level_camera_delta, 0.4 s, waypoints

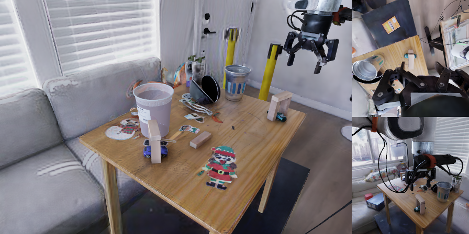R 401 258 717, -2 100 -3, 54 -1 -84, 88. Camera 434, 1 52 85, 100 -1 0

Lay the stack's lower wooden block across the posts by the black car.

R513496496502500498501
